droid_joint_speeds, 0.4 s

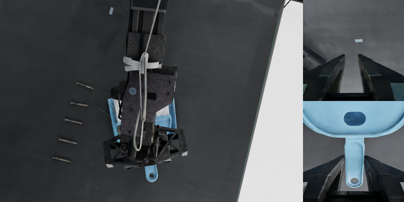R joints 10 30 -6 6 54 162, -106 40 64, -10 19 -98, -91 -42 1, 24. L joints 37 -23 46 0 67 -54, 124 293 132, 0 0 -100, 1 -100 0, 16. Camera -109 8 693, 5 -13 -99, -96 -27 -1

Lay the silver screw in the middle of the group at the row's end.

[0.00, 0.05, -0.01, 0.00, -0.04, 0.00, 1.00, 0.00, 0.00, 0.00, 0.00, 0.00, 0.00, 0.76]
